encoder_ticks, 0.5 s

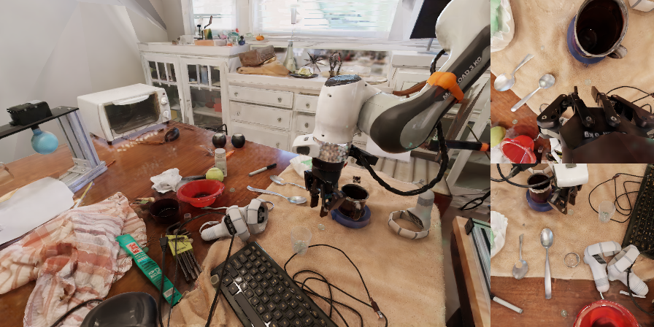R joints -72 35 68 -139 -54 139 -17, 470 7 63, -1 1 -100, -82 58 1, 35. Camera 381 537 512, 45 -73 -52, -85 -52 -1
1226,2441,2818,470,1431,3633,1849,35

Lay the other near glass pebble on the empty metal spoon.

1200,2427,2838,429,1410,3651,1819,34
